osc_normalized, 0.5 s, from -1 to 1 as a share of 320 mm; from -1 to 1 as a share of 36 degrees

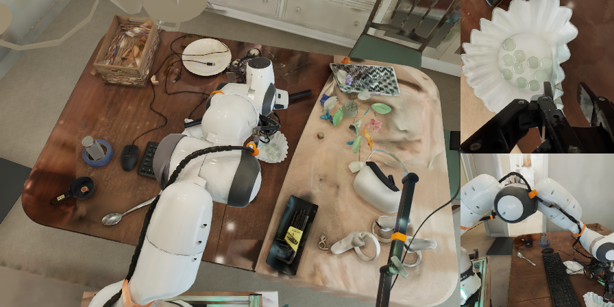R 654 -282 60, -12 -13 -98, 77 62 -18, 30. Camera 20 -151 1130, 45 0 -89, 1 -100 1

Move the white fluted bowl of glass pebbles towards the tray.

[-0.044, 0.022, 0.260, 0.009, 0.005, 0.004, -0.65]
